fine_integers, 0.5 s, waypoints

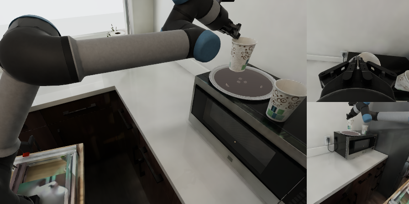R 882 240 484, 84 7 -53, 18 -97 15, 5. Camera 386 -333 705, 22 75 -62, 96 -29 0
88214,23966,48409,26882,3575,14920,472

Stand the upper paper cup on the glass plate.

88156,26739,44320,26913,3599,14821,1972
